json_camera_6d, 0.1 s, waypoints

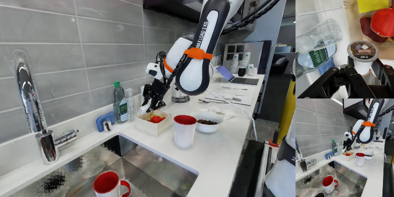R -5 42 672, -44 70 57, 51 71 -48, 35. Camera 372, -4 -95 -32
{"arm": {"position": [-0.005, 0.042, 0.672], "rotation": [0.738, -0.080, 0.670, 0.514, 0.711, -0.481], "gripper": 0.035}}

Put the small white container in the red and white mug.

{"arm": {"position": [0.028, 0.013, 0.638], "rotation": [0.834, -0.078, 0.545, 0.450, 0.668, -0.592], "gripper": 0.000}}
